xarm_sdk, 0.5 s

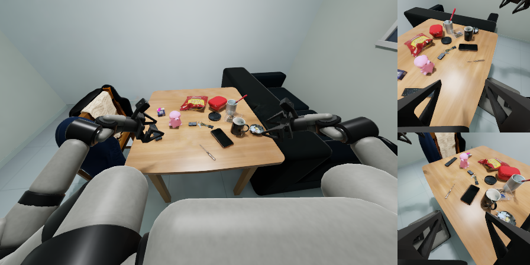R 468 -241 235, 43 70 -56, 85 -53 -1, 89. L 469 239 239, 43 -71 -56, -85 -52 -1, 89. Base. Camera 67 60 615, 70 0 -71, -1 -100 -1
right.set_servo_cartesian([468.3, -241.0, 235.0, -179.5, -55.6, 57.5])
right.set_gripper_position(841)
left.set_servo_cartesian([468.7, 239.0, 239.3, -179.3, -56.0, -59.2])
left.set_gripper_position(845)
base.move(0.0, 0.0, 0.0)

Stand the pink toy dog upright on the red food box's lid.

right.set_servo_cartesian([468.2, -241.0, 235.0, -179.6, -55.6, 57.7])
left.set_servo_cartesian([468.7, 239.1, 239.3, -179.3, -56.0, -59.2])
left.set_gripper_position(843)
base.move(24.6, 1.2, 0.0)
